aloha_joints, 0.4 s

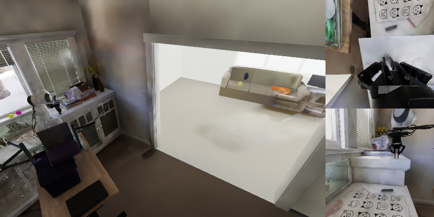R joints -11 -10 -11 -138 -3 126 57, 425 -173 226, -4 0 -100, 97 23 -4, 20. Camera -2008 -5 1477, 63 -58 -52, -68 -73 0
[-0.194, -0.179, -0.185, -2.407, -0.055, 2.205, 1.003, 0.22]

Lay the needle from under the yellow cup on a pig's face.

[-0.191, -0.178, -0.185, -2.437, -0.045, 2.260, 1.000, 0.13]
